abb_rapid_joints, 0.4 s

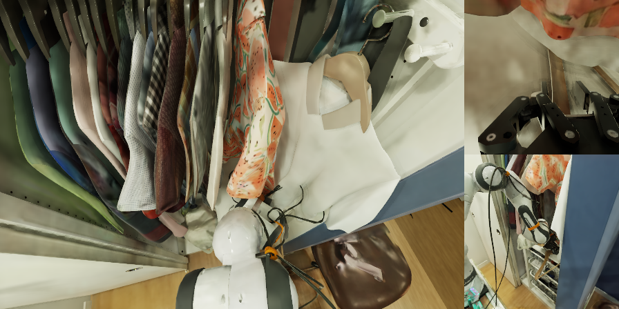R joints 11 37 -24 -120 -140 158 -5, 595 -191 19, 59 -50 -64, -64 -77 1, 43. Camera 298 13 1036, 47 -10 -88, -20 -98 1
MoveAbsJ [10.6,36.7,-24.0,-120.0,-140.2,158.4,-5.4], vmax, fine, tool0;
g_MoveTo 42.7;

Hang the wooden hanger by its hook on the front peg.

MoveAbsJ [9.7,37.7,-23.3,-118.7,-141.3,158.8,-4.3], vmax, fine, tool0;
g_MoveTo 3.2;
